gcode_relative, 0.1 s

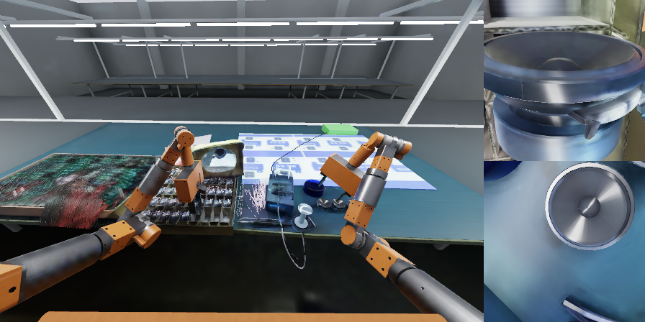R 558 -390 112, 20 11 -97, -80 -56 -22, 84. L 470 187 121, -18 -4 -98, -98 3 18, 59. Base. Camera 54 0 612, 83 0 -56, 0 -100 0

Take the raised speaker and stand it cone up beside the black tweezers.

T1 G91 G1 X-0.3 Y-0.1 Z5.2 A0.9 B-1.4 C-0.2 S84.5
T2 G91 G1 X0.6 Y-1.4 Z5.0 A-3.5 B-0.7 C0.6 S18.1
